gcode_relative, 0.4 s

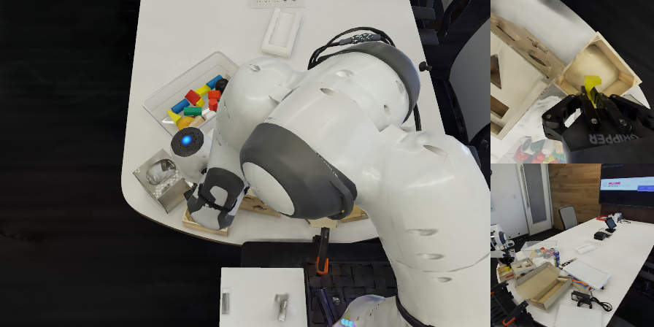R 354 374 74, 5 -7 -100, -48 87 -9, 16. Camera -10 293 1008, 45 -2 -89, -1 -100 1

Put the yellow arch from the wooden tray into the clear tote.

G91 G1 X5.0 Y0.7 Z91.6 A0.2 B-0.4 C0.4 S0.0
